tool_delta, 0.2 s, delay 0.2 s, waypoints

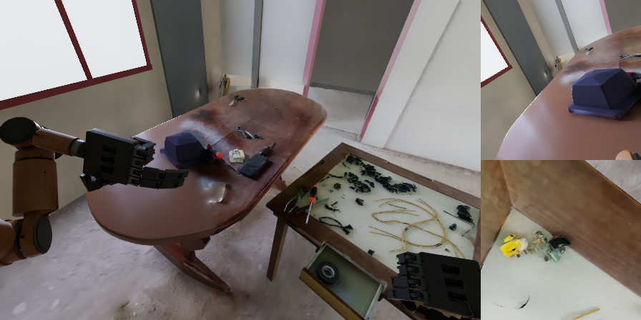R 496 684 235, 10 99 12, 62 3 -79, 29, tips -96 -77 146, -101 -120 148, -64 -120 143, -37 -90 42, -19 -109 35. L -307 434 544, 2 53 85, 95 -27 15, 151, tips -94 46 167, -183 208 115, -160 232 110, -37 91 42, -19 109 35. Base. Camera 739, 1 60 80, 100 -1 0

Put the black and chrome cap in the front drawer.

R484476506494502496498t501500500i500500500m500500500r500500500l500500499 L501501500502501499500t500500500i501500501m501499501r500500500l500500500 B500500500
